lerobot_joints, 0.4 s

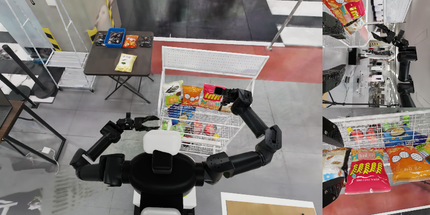R joints -81 -73 76 -101 -7 37 57, 569 -434 289, 48 5 -88, 86 -23 46, 63. L joints -13 56 -31 -110 49 -4 -51, 369 30 284, 6 -100 0, -100 -6 -3, 54. Camera -185 2 1409, 52 1 -86, 0 -100 -1
{"right_j1.pos": -81.4, "right_j2.pos": -73.4, "right_j3.pos": 76.0, "right_j4.pos": -100.7, "right_j5.pos": -7.5, "right_j6.pos": 36.8, "right_j7.pos": 57.1, "right_grip.pos": 66, "left_j1.pos": -13.2, "left_j2.pos": 55.5, "left_j3.pos": -31.1, "left_j4.pos": -109.8, "left_j5.pos": 48.9, "left_j6.pos": -3.9, "left_j7.pos": -51.5, "left_grip.pos": 56}

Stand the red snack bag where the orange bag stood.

{"done": true}
